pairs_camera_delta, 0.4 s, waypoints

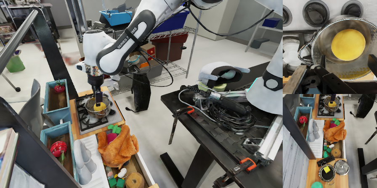R -232 36 731, -14 81 57, 41 57 -71, 75. Camera 589, 0 -79 -62

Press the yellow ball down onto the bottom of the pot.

position x=+31 y=-75 z=-46 rotation rx=-0.2 ry=+0.7 rz=-0.9 grip=+14
